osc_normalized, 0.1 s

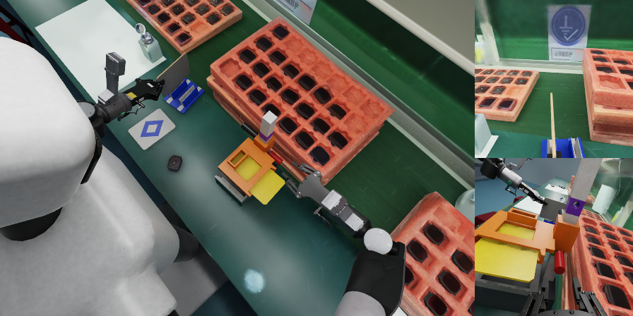R 394 -130 155, -5 99 -16, 96 9 26, 32. L 305 359 124, 91 18 -38, 19 -98 0, 4. Camera 142 -195 851, 23 26 -94, 75 -66 0

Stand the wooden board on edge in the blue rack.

[0.000, 0.000, 0.000, 0.000, 0.000, 0.000, 0.09, 0.001, -0.004, 0.003, 0.000, 0.000, 0.000, 1.00]
